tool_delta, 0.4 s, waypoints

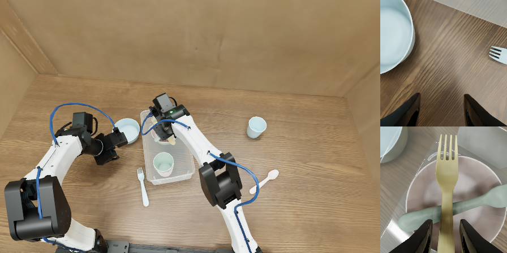R -84 832 436, -22 94 27, 76 0 65, 28. L -275 834 337, 32 93 20, 51 1 -86, 42. Camera 924, 2 88 48, 100 -2 0

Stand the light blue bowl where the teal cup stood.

R487530444498501506507 L526452501496515554501
